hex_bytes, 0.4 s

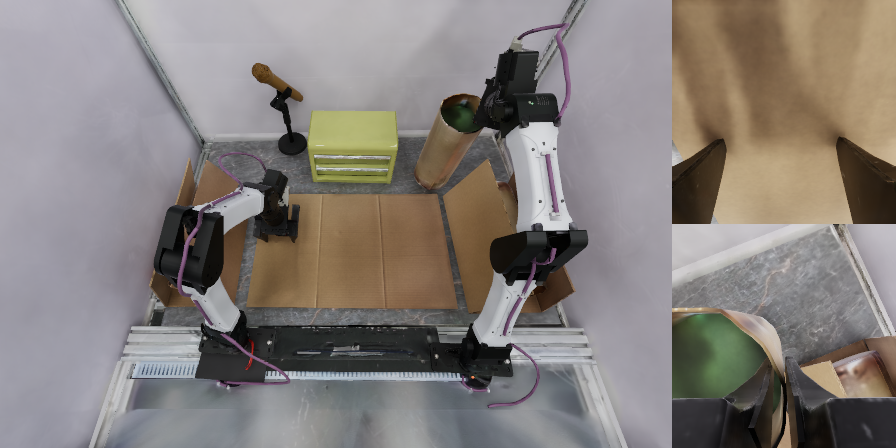R 357 530 601, 28 55 79, 93 5 -36, 9. L -202 836 426, 1 98 19, 100 -1 -5, 80. Camera 853, -3 87 49, 100 3 0

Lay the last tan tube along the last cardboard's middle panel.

972727547A0BA52689FFF8008007FD8008008000DF
